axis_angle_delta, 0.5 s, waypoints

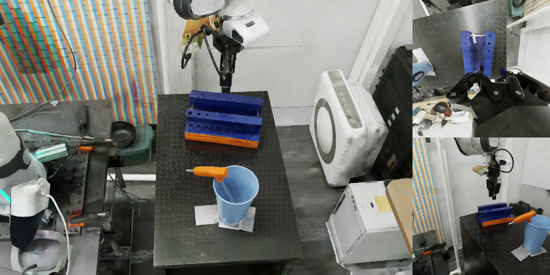R 528 168 133, 0 0 -100, 18 98 0, 50. Camera 437 -536 804, 4 62 -78, 100 -5 1

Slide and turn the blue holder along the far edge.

position: 0.2 0.0 -4.3; rotation: 0.44 0.55 0.71 0.2; gripper: 5.0
